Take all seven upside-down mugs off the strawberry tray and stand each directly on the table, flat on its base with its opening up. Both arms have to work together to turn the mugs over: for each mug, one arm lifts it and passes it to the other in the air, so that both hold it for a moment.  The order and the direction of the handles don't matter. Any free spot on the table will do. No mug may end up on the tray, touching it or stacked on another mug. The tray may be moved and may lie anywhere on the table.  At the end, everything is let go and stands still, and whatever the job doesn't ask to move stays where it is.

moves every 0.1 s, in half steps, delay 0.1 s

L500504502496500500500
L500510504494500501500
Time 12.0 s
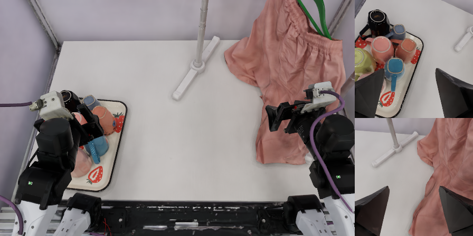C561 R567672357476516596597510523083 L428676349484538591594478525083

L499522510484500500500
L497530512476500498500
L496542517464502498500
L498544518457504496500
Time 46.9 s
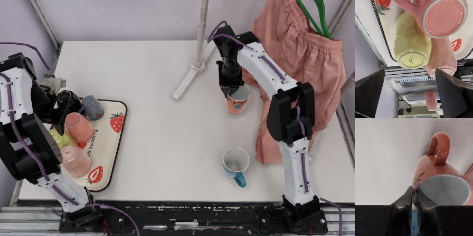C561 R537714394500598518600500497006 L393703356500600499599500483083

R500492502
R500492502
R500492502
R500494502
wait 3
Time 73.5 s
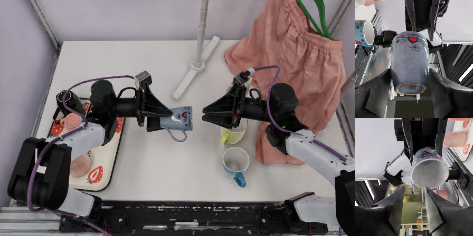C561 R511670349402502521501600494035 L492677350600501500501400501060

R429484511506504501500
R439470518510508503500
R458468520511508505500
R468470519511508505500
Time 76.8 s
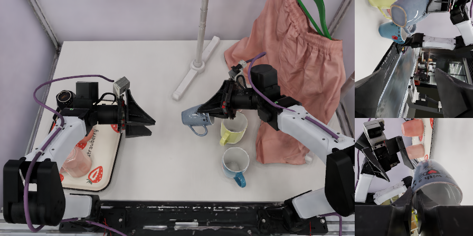C561 R510688363413541526541591493007 L475689350595528513530406486082

R501552526502496458494 L414546468501506554500
R505546528502496458494 L406544463497510555500
R507542525500496458494 L399538458495512555500
R508540521498496458494 L397530454495516553500
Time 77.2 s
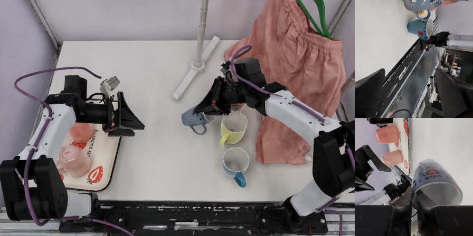C561 R509697369424560525561579494007 L462694350584552516554418479082

R509528511497496470494 L425522455492514539500
R511526507497496470494 L425516457492516537500
R511526509497498468494 L421514458490516539500
R507514509498498478494 L436506466489512529500
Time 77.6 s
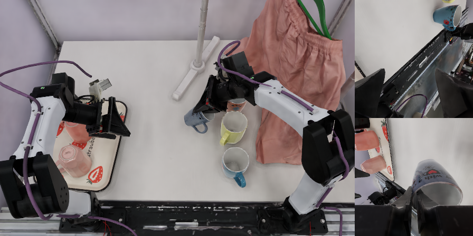C561 R509703372437574524575566494007 L450696347571569514569433473082

R505514510497498474494 L429504469491512533500
R509518509497498470494 L424506465489514535500
R507518513496498464494 L410504467490516543500
R508522515496496462494 L404504467491518547500
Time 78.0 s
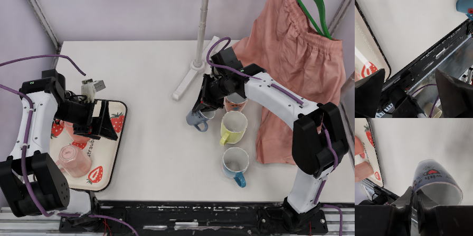C561 R507706375449583524584554495007 L439696347557581513580449467082

R515526509494498458494 L406506465491520547500
R521526506494500456494 L408506463489522547500
R522522504493500454494 L410508463487522550500
R524520502493500454494 L412508464487522550500
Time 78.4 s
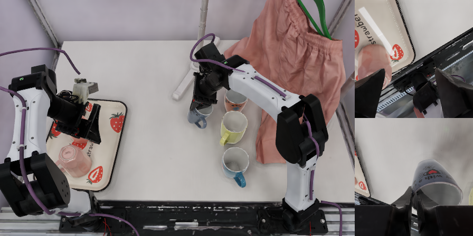C561 R506711378467592523594535496007 L426697346536593511586471458082

R524512498493500467494 L437506468487516535500
R527514493493502469494 L443508468487514531500
R531512491493502471494 L447506471489514529500
R528510495495502470494 L449508471489514529500
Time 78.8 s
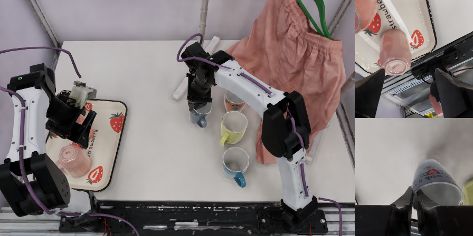C561 R507713380482596522598519497007 L417698344518598506586487451082

R521506494494502479494 L463506473490510521500
R523506492494502482494 L471512473490508517500
R523506492494502484494 L477516472491506513500
R521504494494502484494 L481520472489506511500
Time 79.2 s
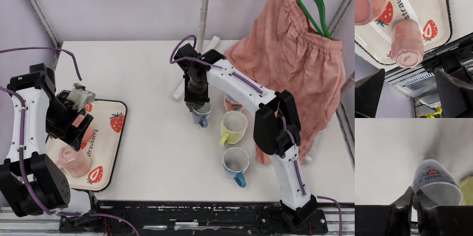C561 R507715380491597522599510497007 L412699343508600505585496447082

R518504496495502486494 L481520472489506511500
R518506494495502486494 L484520476491506511500
R519506492495502486494 L485520475491506511500
R521504492495504486494 L487518475491506509500
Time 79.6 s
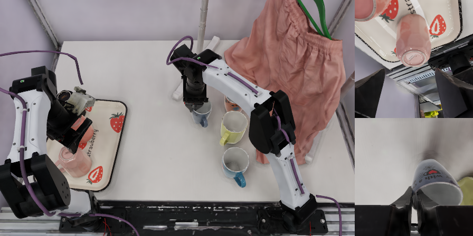C561 R507717380496598522600504498007 L409701343502600504583501445082

R520500494495504490494 L492514477491504507500
R519498492495504494494 L496510476492502503500
R519496492494504497494 L500508476492500501500
R517494492494504497494 L504508476492500499500
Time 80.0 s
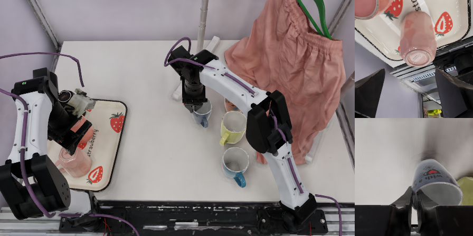C561 R507718381499598522600501498007 L407701343498600504582504443082

R517494492494504497494 L504508476490500497500
R516494494496504498494 L504508476490500497500
R514498497 L504508478492500497500
R510500497 L504504481494500499500
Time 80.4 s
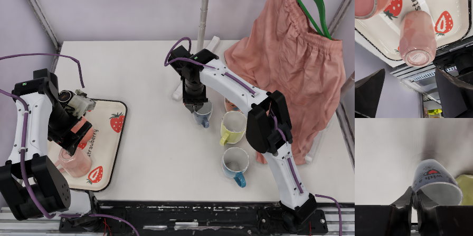C561 R508717380500598520600500498007 L407702342498600503582503443082

R506500497 L503502486
R506500497 L501498490
R504500498 L501498492
R504500496 L500500496
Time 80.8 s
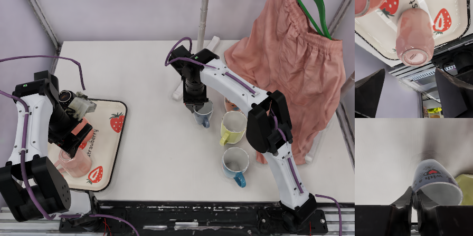C561 R509717380501598520600500497007 L408703340499600501582502443082

R500498496
R498496498
R496492500
R496490500
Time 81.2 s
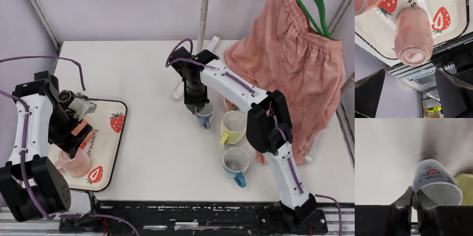C561 R509718379502598519600499497007 L408702340499600501582501443082

R496490500
R498502500 L506516499
R498514498 L510530497
R498520496 L512550497
R494520503 L509556505
R491512507504500504494 L504552516508498501500
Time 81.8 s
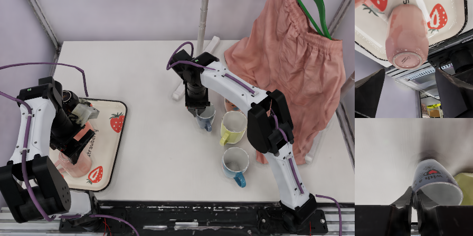C561 R510721377503599517600497497007 L409709336500600496581497442082

R489506511505500506494 L500544522510496501500
R491506509505500506494 L499532526512496503500
R493508507 L498528524510496503500
R492508505 L500522520508496501500
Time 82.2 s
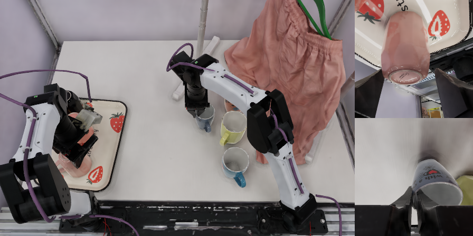C561 R510722378502598518600498497007 L409714337500600497581499442082

R492508505 L500518518506496501500
R492510505 L502514516506496501500
R492512505 L501514514504496502500
R493514507 L501512514504496502460
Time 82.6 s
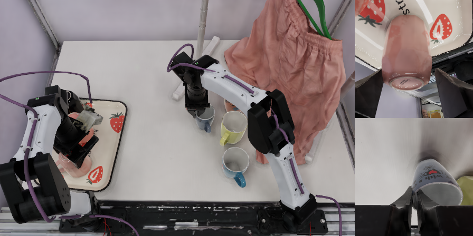C561 R510722378502598518600499497007 L409716337499600498581500442082

R493514507 L501510514504496500460
R493514507502498502529 L503510512504496500460
R493514507502498502529 L503510510502496500460
R492514505502500502525 L503508510502496500460
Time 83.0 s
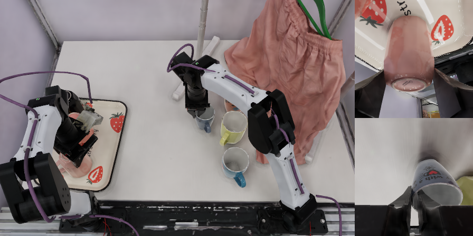C561 R510723378501598519600499497033 L409716338499600499581500442073

R494510505 L503508510
R496500502 L503498510
R498490502 L503486510
R500466500 L509458509502496496490
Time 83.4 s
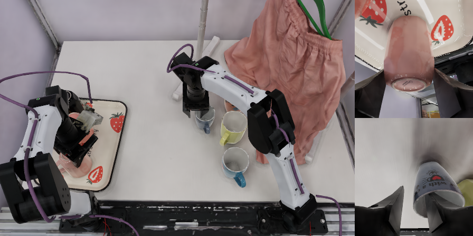C561 R509723379500598520600500497035 L409716337498600499582501442073

R500444500 L515428511501496494490
R501424494499500506500 L543420512498492484490
R506420483497500512500 L571424507496488476490
R513428471493500515500 L590444493489486469490
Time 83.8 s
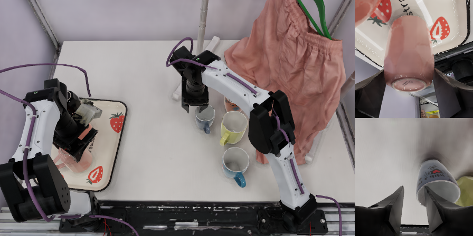C561 R508716380497598522600504497035 L413708341501600502583500444073

R517422466494500523500 L601458482482482464490
R517426464495500527500 L603458484482478462490
R516440462495498527500 L600456490484478463490
R509446467495498531500 L604454494486478461490
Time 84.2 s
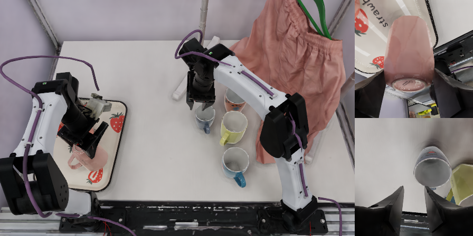C561 R511704375486597521599515495035 L426706340516599495585484450073

R503452470497498534500 L606454498488478459490
R499458472499498532500 L600456496488478459490
R499454474502498536500 L602452500488478455490
R498448476502498540500 L607450502487476453490
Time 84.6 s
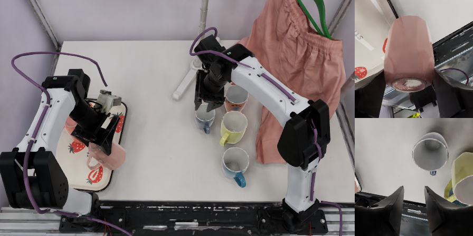C561 R514698370473594520596528494035 L439704340530595492585469458073

R494456480502498536500 L597450504488480457490
R496454480502498538500 L603448506487478453490
R494454477502496542500 L606444514489478449490
R492466479499496534500 L590448515493480454490
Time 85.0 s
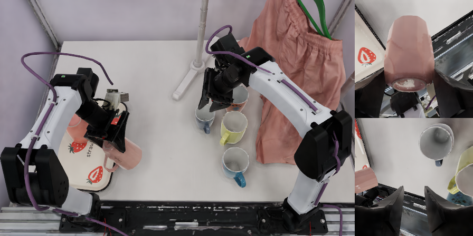C561 R516691366458588521590544494035 L450701340545589489583454468073

R494460480502498538500 L596444519495480448490
R490454481504498544500 L600442520492478444490
R495456474503498548500 L609438521492476437490
R497448472503498552500 L610436517489476431490
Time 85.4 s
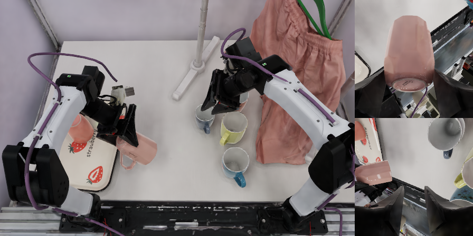C561 R518687361444580522581558493035 L461698342560580492576440476073

R494444479506498556500 L604434516487478429490
R490448479504496556500 L598428518491480427490
R488452481504494556500 L591418521495482424490
R488452483504494556500 L585410522498484422490
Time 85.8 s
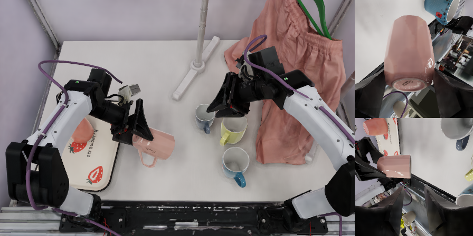C561 R520681357428565525565575492035 L473697344577564495563423491073

R488452483506494558500 L575404523500488420490
R488450483506494558500 L567398524502492419490
R486446485508492558500 L553396523502496423490
R487446487508490558500 L542394520505502427490
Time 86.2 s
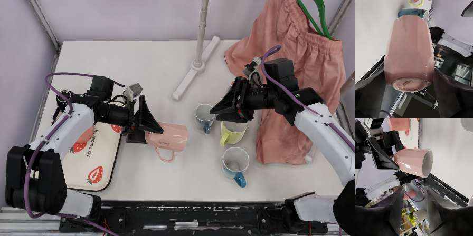C561 R521678354415546527545589492035 L481695347591542502542409503073

R485446489508490556500 L532394515508506435490
R487448489508488556500 L525394510512512441490
R485446487509488551500 L524396502515514448490
R487446489511488549500 L526398497518518454490
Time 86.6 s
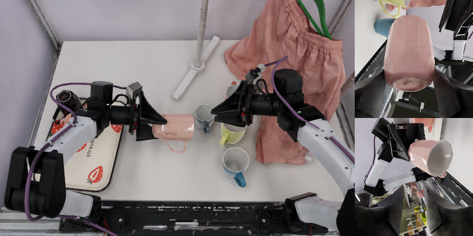C561 R520674351407524526523597492035 L485690351597522507521403510073

R489450491512490539500 L525408491518518462490
R491454493511492531500 L521420490519518470490
R493460495510492523500 L517436490518516478490
R495470494508494519500 L515448490516514482490
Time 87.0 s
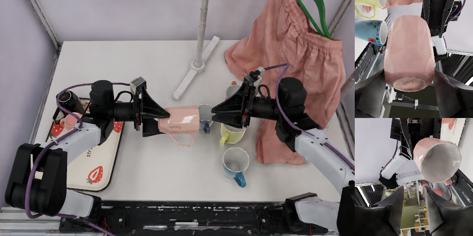C561 R519670350404508525507600494035 L489683351599509505509401508073

R498480496506494516500 L515454490515512484490
R498488496503494512500 L513460491515510486490
R498492500503496508500 L507466493515508488490
R496496502502496504500 L503468494517508490490
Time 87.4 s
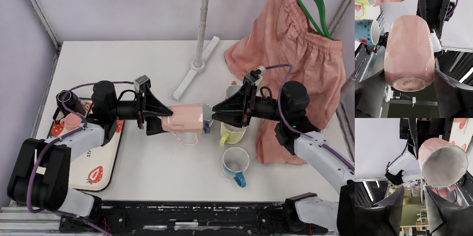C561 R520667349403502524501600497035 L492681351600505502505400509073

R496502502 L500472496515506492490
R496506504 L499474494516506494490
R498506504 L499476494516506494490
R498506504 L499476494516506494490
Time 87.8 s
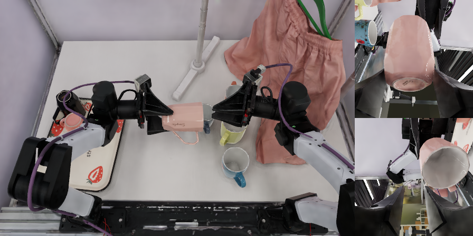C561 R519667350403501523500600497035 L492680351600504502504400508073

L500478496516506496490
L500482498512504497490
L500484500510502497490
L500486504508500497490
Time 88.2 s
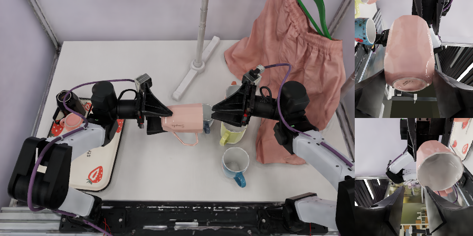C561 R519667350403501523500600497035 L491679350600502499502400505073

L500486504506498499490
L503490506
L503492506
L500496502
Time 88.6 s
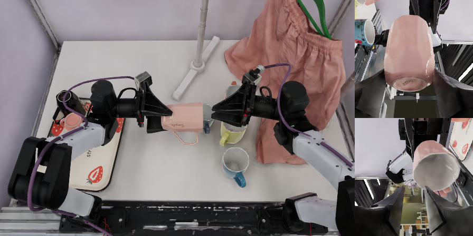C561 R519667350403501523500600497035 L492677350600502499502400501073

hold
hold
hold
hold
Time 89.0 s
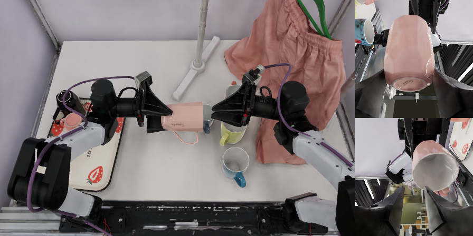C561 R519667350403501523500600497035 L492677350600502499502400502073

hold
hold
hold
hold
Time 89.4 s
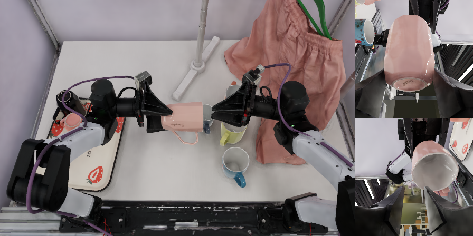C561 R519667350403501523500600497035 L492677350600502499502400502073

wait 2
R485500508
R471500513
R449498515
R435490514
R441482512508504503500
